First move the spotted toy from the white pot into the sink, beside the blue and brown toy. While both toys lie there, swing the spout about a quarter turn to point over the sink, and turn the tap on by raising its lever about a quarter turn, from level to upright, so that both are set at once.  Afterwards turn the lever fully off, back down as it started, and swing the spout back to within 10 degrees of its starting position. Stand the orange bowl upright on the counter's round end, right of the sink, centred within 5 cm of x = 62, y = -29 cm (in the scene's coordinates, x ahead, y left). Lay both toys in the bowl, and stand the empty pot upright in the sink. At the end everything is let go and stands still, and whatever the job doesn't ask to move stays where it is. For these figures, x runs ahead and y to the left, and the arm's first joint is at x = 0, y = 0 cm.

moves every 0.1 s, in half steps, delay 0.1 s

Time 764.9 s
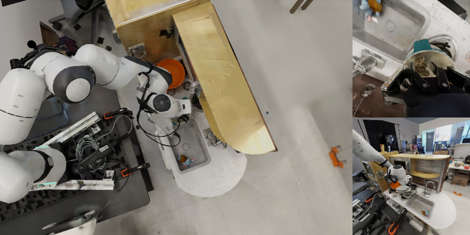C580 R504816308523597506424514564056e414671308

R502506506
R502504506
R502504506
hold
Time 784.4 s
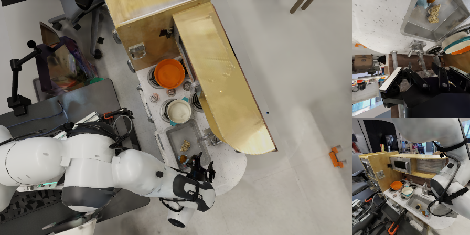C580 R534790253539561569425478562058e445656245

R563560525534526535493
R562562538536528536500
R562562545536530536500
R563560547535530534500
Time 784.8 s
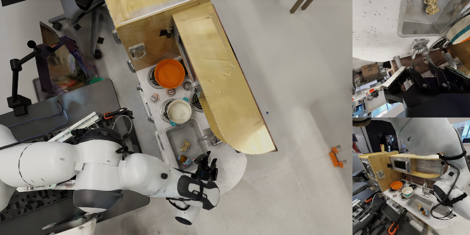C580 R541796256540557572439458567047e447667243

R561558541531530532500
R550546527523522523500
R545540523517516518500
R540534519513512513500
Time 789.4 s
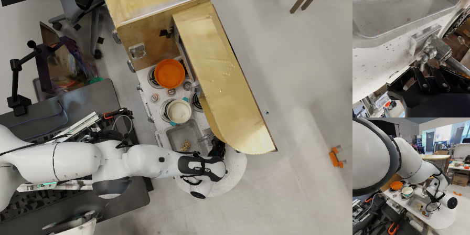C580 R559815278542552575461436566027e444703246

R496480501490466471500
R489474498488458467500
R483472497486454466500
R479470495486450468500
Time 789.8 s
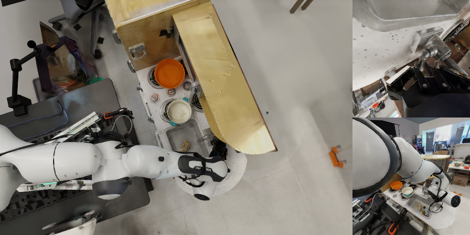C580 R558813278537553577446445564027e443704245

R476468492485450471500
R474468491484448472500
R473470489484448472500e508476480
R472472487484450472500e509472484
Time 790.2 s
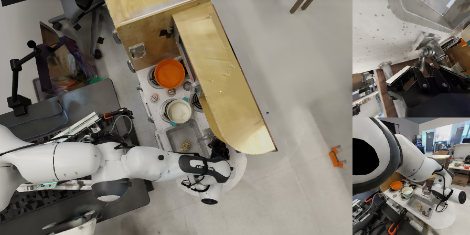C580 R554810276522558578424460552027e444703243

R473470489485450471500
R474470491487452470500
R474472491488452467500
R473476492489452466500
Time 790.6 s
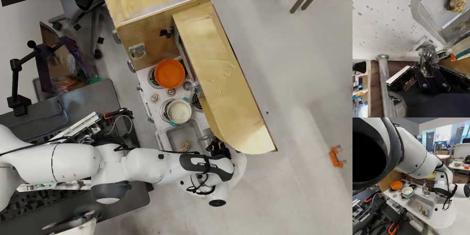C580 R551808274513564576410476536027e445700242

R470480491488452465500
R468482492490452463500
R467482494492452464500
R466484496494454463500
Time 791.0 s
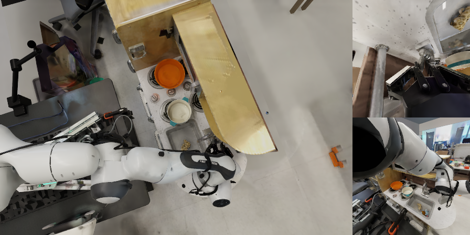C580 R550808273509568573402492519027e445698243

R466484496495454465500
R467486498496460466500
R470486499497464471500
R474484498500472478500e509452499
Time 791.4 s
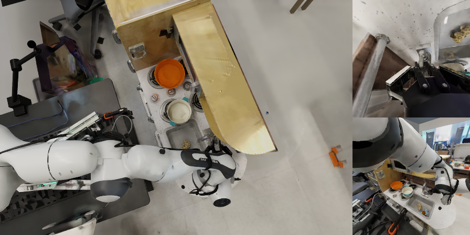C580 R547808272506570571400509499027e446695244

R477484499500478483500e508456497
R484484501504486488500
R489484502505492489500
R492486503506496491500
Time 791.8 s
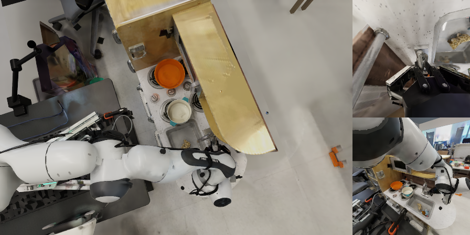C580 R545807271503571570402515489027e447692245

R493486504505498494500
R493486504505498494500
R494488502505498497500
R494492499
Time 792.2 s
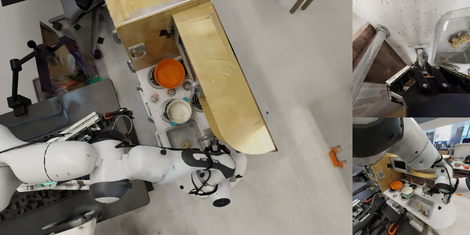C580 R545806272504570571402518488027e447691244

R493498497
R496502498
R497504499
hold
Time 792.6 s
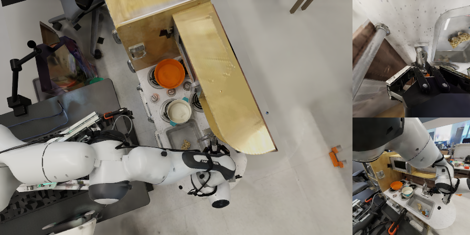C580 R544805272504569572402518488027e447689244

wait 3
R504500502501506504500
R507500503502512511500
R511500505503524522500
R516500506507532532500
R520500508509540538500
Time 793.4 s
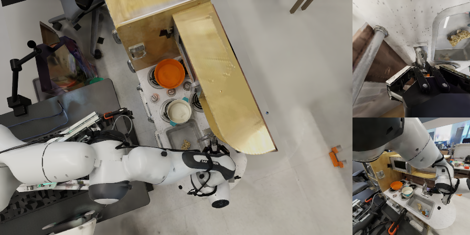C580 R544805272504569572401513493027e447689244

R526500509511542538500
R528502510513544537500
R529506511515544536500
R531508513518546534500
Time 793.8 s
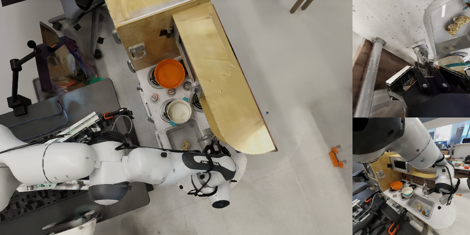C580 R546805272506568573401495512027e447690243

R533510514520546533500
R535510512523548530500
R537512511523548530500
R538514510525550526500
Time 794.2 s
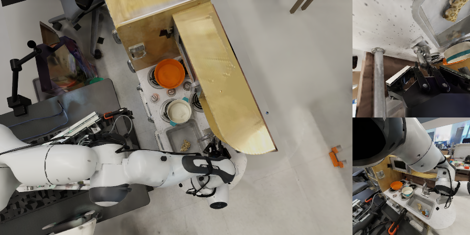C580 R548805273510563577408477531027e447692242

R541518511524550525500
R540522509525552522500
R540524509525552522500
R538526506523552523500
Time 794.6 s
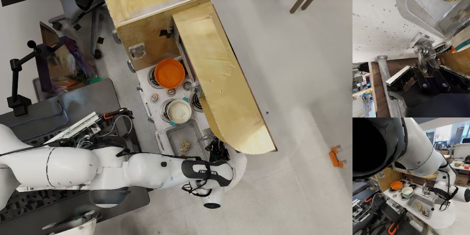C580 R552806275523555580423460549028e446696241

R534530504523552523500
R533532502521550527500
R529534500519548528500
R522530497514536524500
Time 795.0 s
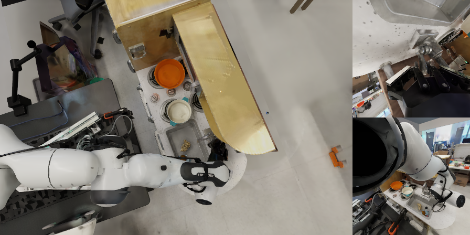C580 R556809277534551579438449559028e445698241

R521528495512532521500
R520526494512530521500
R522528493510532522500
R520530491511530524500
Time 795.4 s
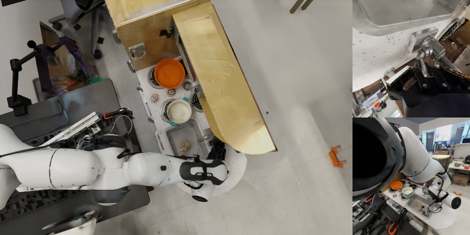C580 R557812278539550577452439563028e445699242

R518532490511530524500
R517530489509524520500
R515528487508522516500
R515524487505516511500
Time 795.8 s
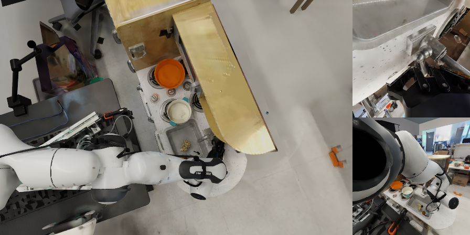C580 R557813278541550576466431564028e445701242

R514522485502514506500
R513520487501510504500
R512518485499510503500
R512518485499510503500
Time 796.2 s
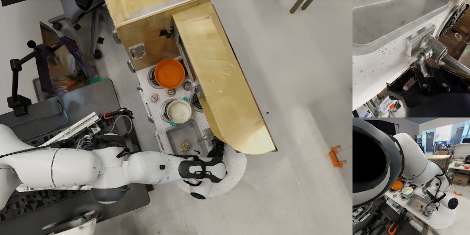C580 R558814279542550576469429564028e444702242

R512516485498508501500
R510512486
R508504487
R508494494
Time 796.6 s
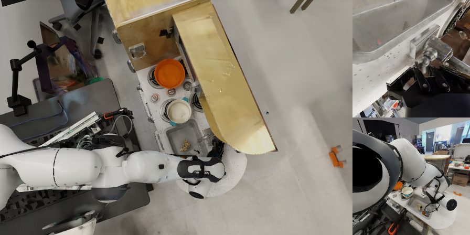C580 R558817277544551574473429565028e443705243

R508494494
R508494494
R508494494
R508494494
R508494494
R508494494
R508494494
R508494494
R508494494
R508494494500500500519
R508494494500500500519
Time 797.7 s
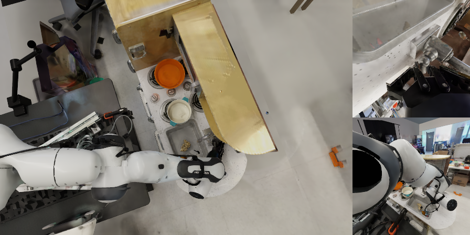C580 R558817277543551574472429565031e443706242

R508494497500500500516
R504490507502498499506
R491478497501496494500
R478466481500494493500
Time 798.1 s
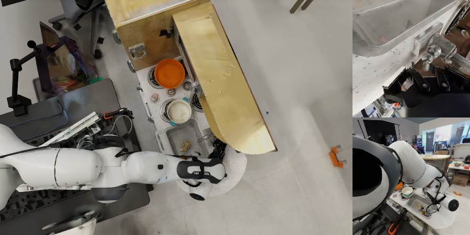C580 R559817275544552573473430566047e443706242

R457444452494488487524
R438420426489482481524
R424410421484474477521
R415404435482468474512
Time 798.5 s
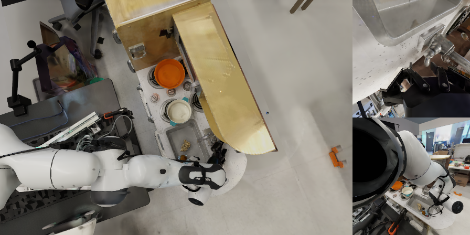C580 R558813265545553572464437569068e445697239

R405408456479462473500
R398416475476460472500
R394422483475458474500
R392422484474456472500
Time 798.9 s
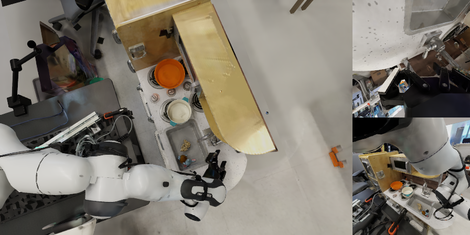C580 R552804254544556571447453570071e448681235

R389422493474456472500
R387422504475456471500
R380422530475454471500
R373422552474454472500
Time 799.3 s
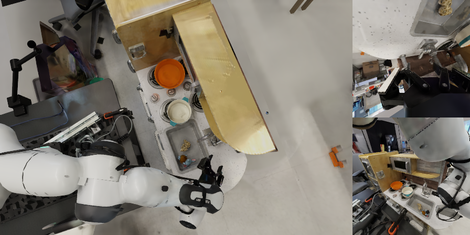C580 R545798250541559569432470566071e447669235

R370424572475456474500
R388438564480466482500
R388440564480468482500
R409452547485476486500
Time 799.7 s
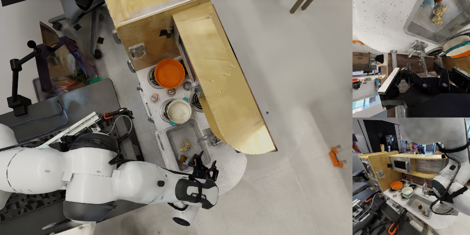C580 R535791255537562569418486556071e445656239

R414460551485478486500
R419466559486478483500
R436486570488482486500
R452502576493484490500
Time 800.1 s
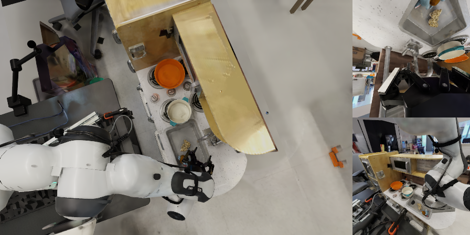C580 R529788260535565567413496550071e444650243

R468516577496488493500
R480528574499490496500
R484530562499492496500
R490530550499494496500
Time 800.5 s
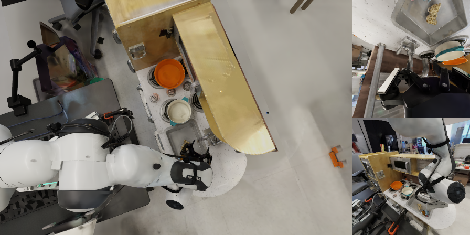C580 R527791269534566567412498547071e443650246

R490520536499494496460
R487510528499494496460e501504516
R486502522499494496460e497496514
R485496520499494496467
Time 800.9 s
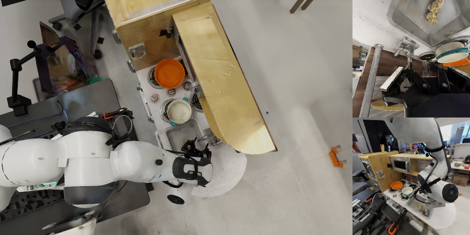C580 R528794272534566567412498547053e444653248

R482494520499492496477
R482494520501492497487
R489494505501490497500
R498494489502488499500
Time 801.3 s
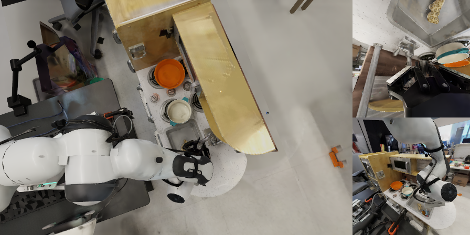C580 R528795273534566567411500546025e445654249

R513494469502484499500
R528494457503478501500
R543498454503476501500
R556502457505476504500
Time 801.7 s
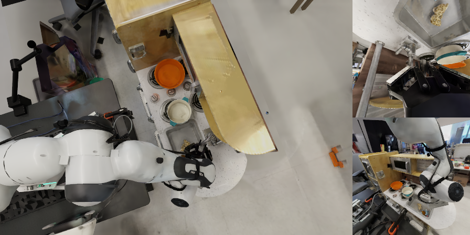C580 R531793268530566569407503538025e445656248

R565506468503476505500
R571510476504476507500
R571514491503476508500
R568516500503478508500
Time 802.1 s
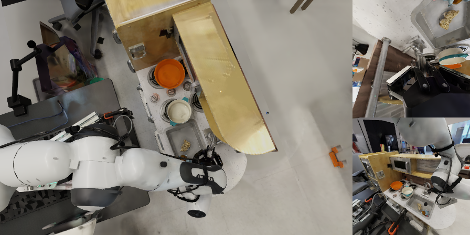C580 R540792264523566572404503528025e447663245

R554518502502482506500
R545518506502486506500
R535516505500488507500
R528512503501488509500
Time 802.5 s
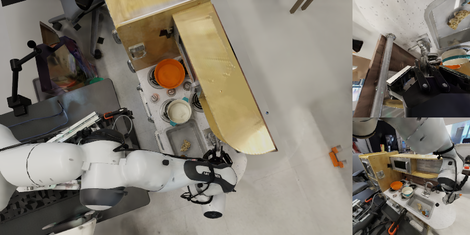C580 R548792265517565574402503520025e448674243

R524508500501490509500
R518506495500492507500
R515506494500494507500
R514506495500494507500
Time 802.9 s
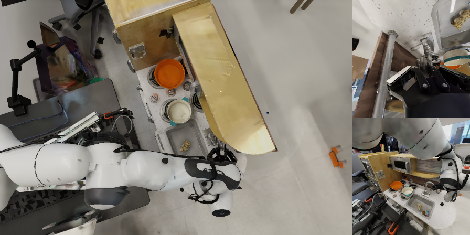C580 R552793267514565574401503515025e448682242

R514506495500494507500
R511506495500494507500
R506504491500496507500
R500504490500498507500
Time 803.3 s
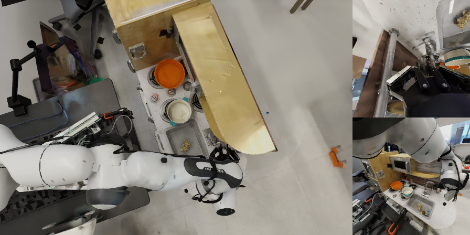C580 R554793269512565575401503513025e448686241

R498504487500498507500
R495502486500500507500
R494502485501500509500
R494500485501500509500
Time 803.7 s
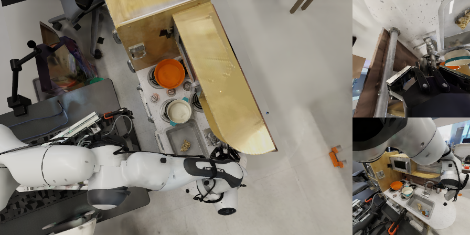C580 R555794269511565575401503512025e447689240

R495500486500500507500
R498500489
hold
hold
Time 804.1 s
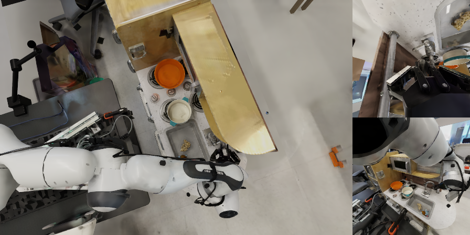C580 R554794266509565575401500512025e447690239

R499500506
R501500504
R501500504
hold
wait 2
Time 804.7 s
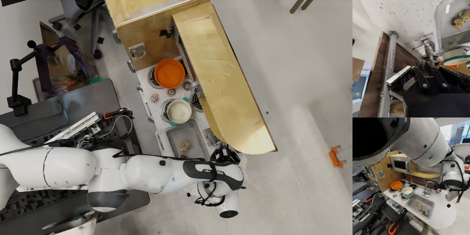C580 R554794267509565575401500512025e447690239

hold
hold
hold
R499500498500500500540
R500500500500500500540
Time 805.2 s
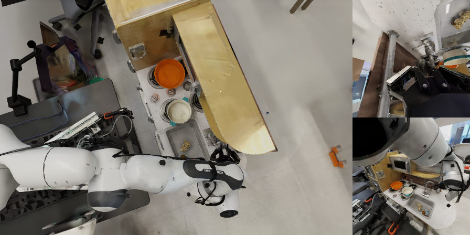C580 R554794267509565575401500512026e447690239

R499500498500500500538
R499500498500500500529
R498484479500500500520
R496468462500500500511
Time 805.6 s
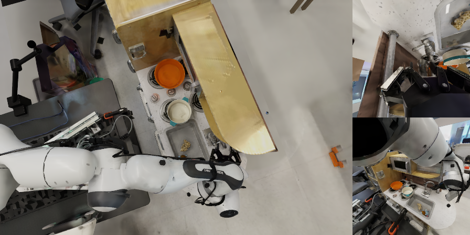C580 R554794267509565575401500512060e447690238

R483444439499504503478
R469422422499508506476
R437426446496520515480
R411438479494528523489
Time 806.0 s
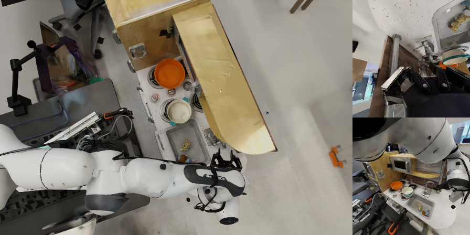C580 R554788258511567574401498517043e447682238

R389454510490536528500
R378466527488544532500
R372470532486546533500
R368468527486548533500
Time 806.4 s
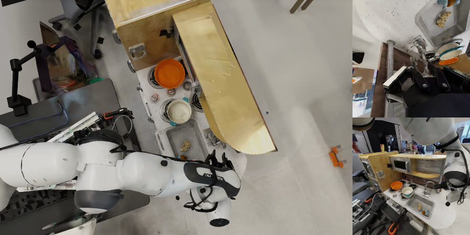C580 R545785259512571570406486531042e447666243

R369466521485550532500
R373464519487552531500
R375468527487552531500
R380472533487550531500
